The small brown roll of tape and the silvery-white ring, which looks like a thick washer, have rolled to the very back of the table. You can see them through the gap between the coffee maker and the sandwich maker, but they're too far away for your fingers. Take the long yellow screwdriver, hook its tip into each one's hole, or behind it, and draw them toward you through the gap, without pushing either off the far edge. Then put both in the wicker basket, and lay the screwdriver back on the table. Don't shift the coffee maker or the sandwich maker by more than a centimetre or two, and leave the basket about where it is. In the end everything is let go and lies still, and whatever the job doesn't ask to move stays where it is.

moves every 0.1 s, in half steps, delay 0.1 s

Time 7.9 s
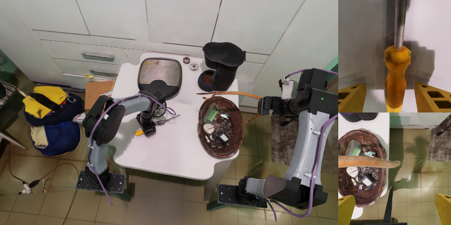C562 R604667345507590544599499488093 L473739355489599491551498414054

L529444525553504414500
L531470525553506412500
L535474531555508412500
L543464544563510409500
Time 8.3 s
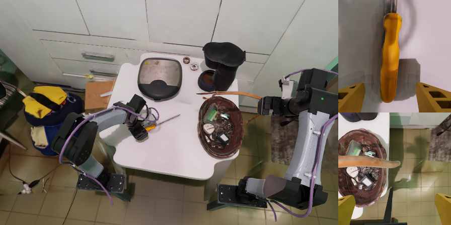C562 R604667345507590544599499488093 L469737351522597507555494417055

L547450549571510406500
L548440553566512419500
L548430553561514431500
L545432550549514453500
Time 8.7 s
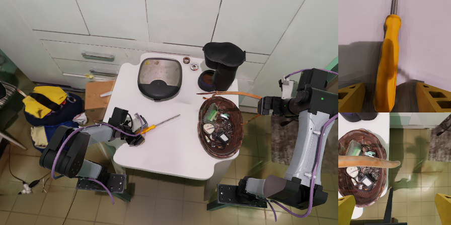C562 R604667345507590544599499488093 L469740351553581526555490417055

L539436542539512468500
L532446535530512479500
L523456526525508485500
L518464522521508488500
